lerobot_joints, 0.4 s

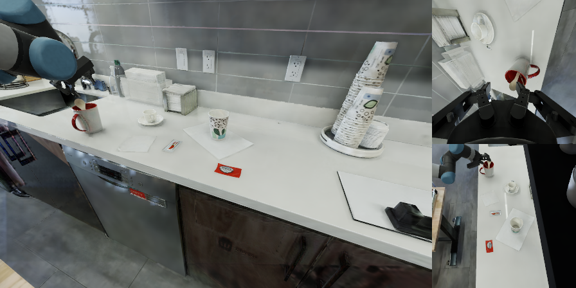R joints -177 -86 111 -150 -69 105, 589 256 201, 52 39 -76, -85 19 -49, 61. Camera 155 -443 385, 79 30 -53, 37 -93 3
{"j1.pos": -176.8, "j2.pos": -85.7, "j3.pos": 110.5, "j4.pos": -150.3, "j5.pos": -69.0, "j6.pos": 104.7, "grip.pos": 72}

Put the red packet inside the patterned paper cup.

{"j1.pos": -177.3, "j2.pos": -85.6, "j3.pos": 110.5, "j4.pos": -150.6, "j5.pos": -69.7, "j6.pos": 104.1, "grip.pos": 72}
